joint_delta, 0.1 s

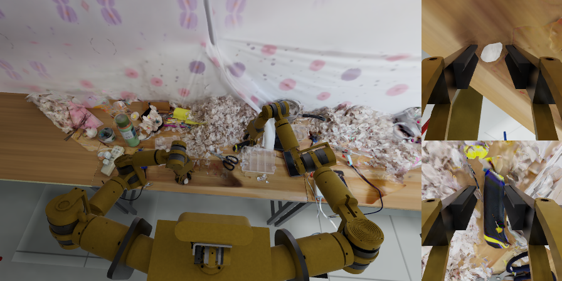R joints -26 83 71 -39 20 90 82, 615 -180 31, 17 9 -98, -85 -48 -19, 33. L joints 26 87 -24 -89 -62 111 -135, 351 156 19, 0 1 -100, 69 -72 -1, 35. Camera -93 6 1202, 51 2 -86, 7 -100 1

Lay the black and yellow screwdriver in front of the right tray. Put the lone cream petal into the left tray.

R506504502518495493496501 L500500500500500500500499
